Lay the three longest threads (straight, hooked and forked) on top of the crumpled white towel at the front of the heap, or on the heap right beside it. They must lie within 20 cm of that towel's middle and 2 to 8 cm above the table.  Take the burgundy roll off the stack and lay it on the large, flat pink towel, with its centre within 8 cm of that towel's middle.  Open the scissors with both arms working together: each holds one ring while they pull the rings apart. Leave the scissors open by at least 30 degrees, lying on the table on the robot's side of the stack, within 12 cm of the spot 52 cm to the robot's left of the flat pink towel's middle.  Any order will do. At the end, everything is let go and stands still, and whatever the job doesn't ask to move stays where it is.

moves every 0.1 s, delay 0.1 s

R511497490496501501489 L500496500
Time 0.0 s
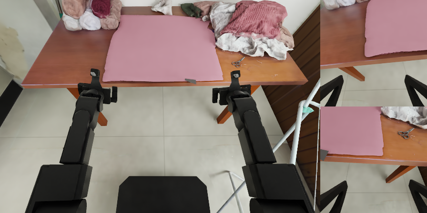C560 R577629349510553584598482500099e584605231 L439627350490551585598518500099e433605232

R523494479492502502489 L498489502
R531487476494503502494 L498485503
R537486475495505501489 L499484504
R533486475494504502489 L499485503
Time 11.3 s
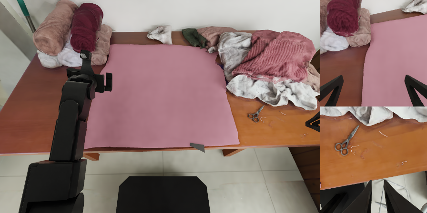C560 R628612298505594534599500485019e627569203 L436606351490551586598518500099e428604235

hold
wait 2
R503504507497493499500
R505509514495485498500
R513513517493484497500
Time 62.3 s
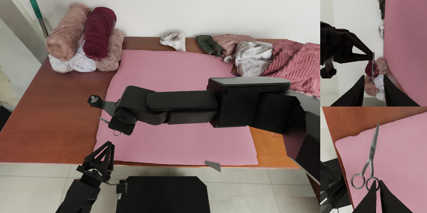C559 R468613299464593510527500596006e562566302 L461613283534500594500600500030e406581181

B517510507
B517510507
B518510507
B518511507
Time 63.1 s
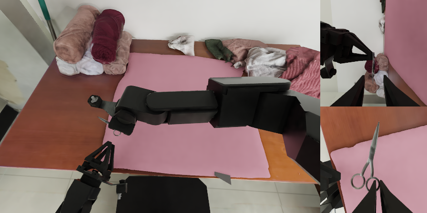C559 R462613300464593510526500597006e557566304 L456613284533500594500600500030e402581181

B518511507
B517511507
B517511507
B517511507
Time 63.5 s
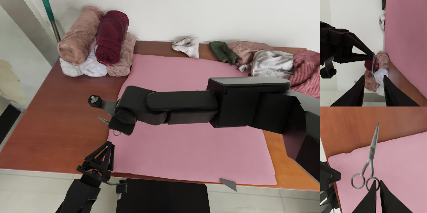C560 R468615298464593510526500596006e562567302 L462615282534500594500600500030e407583180

B518510507
B518510507
B518510507
B518511507
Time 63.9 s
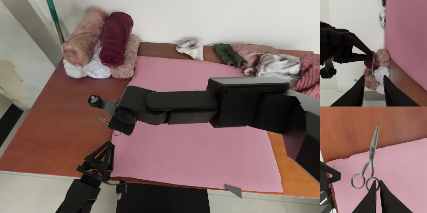C560 R466612299464593510526500597006e561565302 L460612283533500594500600500030e406580180

B518511508
B518511508
B518511508
B518511507
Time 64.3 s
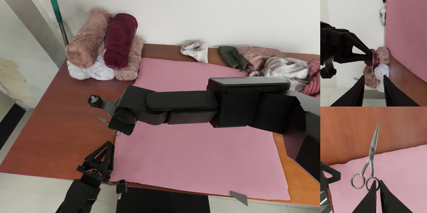C560 R464613299464593510528500596006e559565301 L458613283535500594500600500030e402581181

B518511507
B517511507
B517511507
B517510507
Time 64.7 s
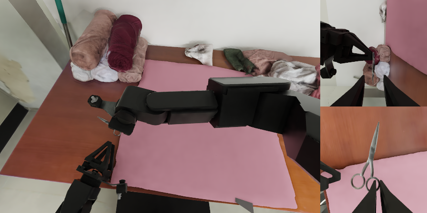C560 R468616299464593510527500596006e563569302 L462616283534500594500600500030e407584181

B518510507
B518510507
B518511507
B518511508
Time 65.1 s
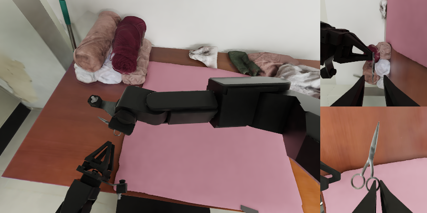C560 R468614297464593510527500596006e562566300 L461614281535500594500600500030e405582179

B518511508
B518511507
B518511507
B518511507
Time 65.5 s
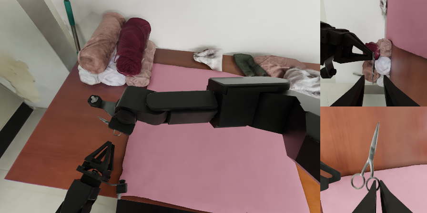C560 R468613300464593510526500596006e563566303 L462613284534500594500600500030e407581181

B518511507
B518510508
B518510508
B518510507
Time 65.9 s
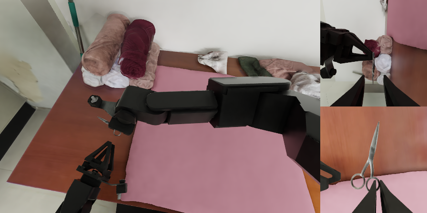C559 R471616300464593510527500596006e565568303 L464616284534500594500600500030e409584182

B518511507
B518511507
B513508505
B509506503
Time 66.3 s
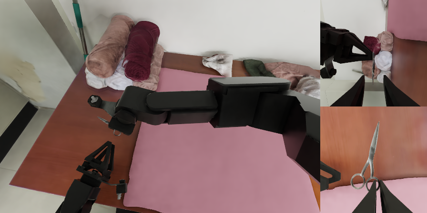C560 R467616298464593510526500597006e562569302 L461617282533500594500600500030e407585179

B505503502
hold
hold
hold
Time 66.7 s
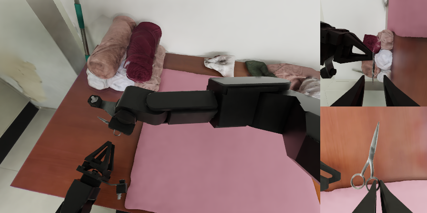C560 R467616299464593510526500597006e562568303 L461616283534500594500600500030e406584181

L502499507500499500495
L504499512500499500495
L507495514
L507494513
L507495507
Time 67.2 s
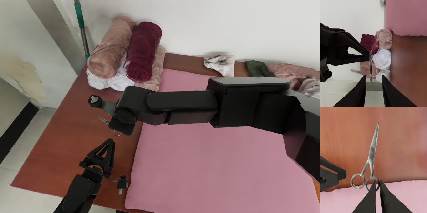C560 R467616299464593510526500597006e562568303 L461617286533502594498600499025e406585183

L508495505
L508495507501499497500
L508494509501499497500
L508495509
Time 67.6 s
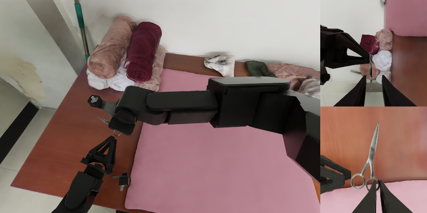C560 R467616299464593510526500597006e562568303 L462617289533502594498600499025e407587184

L508495508
L507494506
L506495503
L505496501
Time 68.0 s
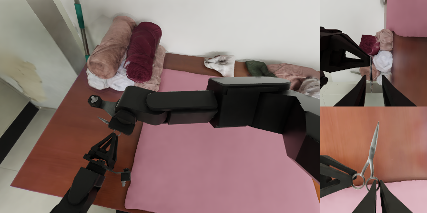C560 R467616299464593510526500597006e562568303 L463617290533502594498600499025e408588186

L505496501
L505496501
L505496501
L504496501
L502497502
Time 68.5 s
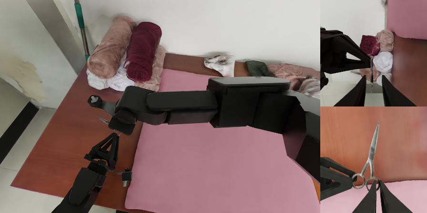C560 R467616299464593510526500597006e562568303 L464617290533501594500600499025e408589185

L501498501
hold
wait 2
L500500501500499500490
L500499502500500500490
